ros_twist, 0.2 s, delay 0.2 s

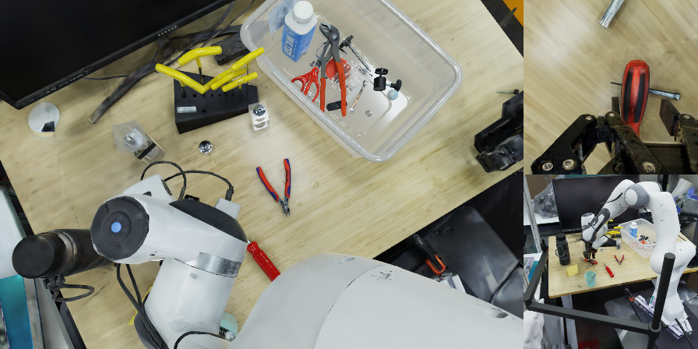R 511 276 46, -3 0 -100, -58 81 2, 48. Camera 433 150 746, 12 -10 -99, -59 -81 0

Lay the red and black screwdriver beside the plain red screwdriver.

twist: {linear: {x: -0.001, y: -0.001, z: -0.025}, angular: {x: -0.01, y: -0.02, z: 0.00}}
gripper: {position: 0.048}
